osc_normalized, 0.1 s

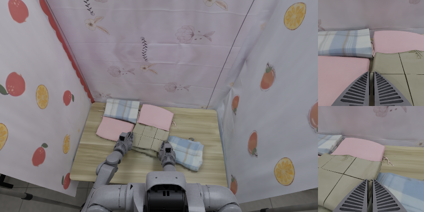R 387 -35 87, 81 3 -59, 4 -100 0, 9. L 461 207 64, 78 -18 -60, -23 -97 0, 8. Camera -84 32 1316, 53 -2 -85, 0 -100 2

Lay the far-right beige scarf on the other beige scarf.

[0.002, 0.000, 0.000, 0.000, 0.000, 0.000, 1.00, 0.000, 0.000, 0.000, 0.000, 0.000, 0.000, 1.00]
